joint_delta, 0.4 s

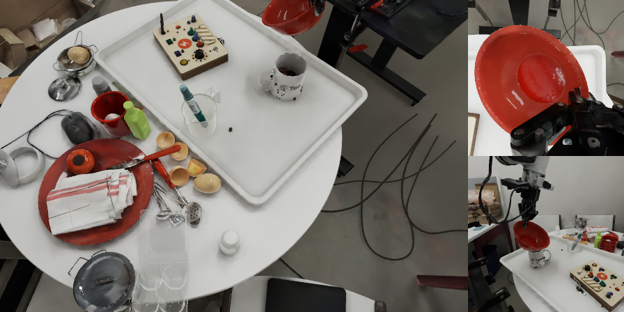R joints 18 5 -13 -143 17 134 -9, 400 75 239, -24 19 -95, 2 98 20, 4. Camera 920 393 684, -31 -34 -89, -75 66 0

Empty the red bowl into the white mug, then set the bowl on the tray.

R530598445595371505936496
